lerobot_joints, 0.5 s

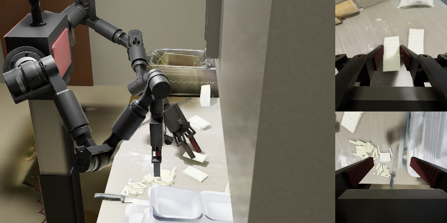R joints -69 61 127 -112 45 143 15, 441 -431 143, 1 2 -100, 1 -100 -2, 86. L joints 4 104 0 -42 -52 51 -67, 577 -173 43, 54 -31 -78, -50 -86 -1, 41. Camera 537 -1775 1111, -4 88 -48, 100 5 0
{"right_j1.pos": -69.5, "right_j2.pos": 61.3, "right_j3.pos": 126.5, "right_j4.pos": -111.7, "right_j5.pos": 45.0, "right_j6.pos": 142.9, "right_j7.pos": 15.1, "right_grip.pos": 100, "left_j1.pos": 4.4, "left_j2.pos": 103.8, "left_j3.pos": -0.2, "left_j4.pos": -42.0, "left_j5.pos": -52.2, "left_j6.pos": 50.7, "left_j7.pos": -67.2, "left_grip.pos": 48}

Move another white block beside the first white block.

{"right_j1.pos": -69.5, "right_j2.pos": 61.3, "right_j3.pos": 126.5, "right_j4.pos": -111.7, "right_j5.pos": 45.0, "right_j6.pos": 142.9, "right_j7.pos": 15.1, "right_grip.pos": 100, "left_j1.pos": 4.9, "left_j2.pos": 104.4, "left_j3.pos": 2.9, "left_j4.pos": -40.5, "left_j5.pos": -53.0, "left_j6.pos": 48.4, "left_j7.pos": -68.3, "left_grip.pos": 43}
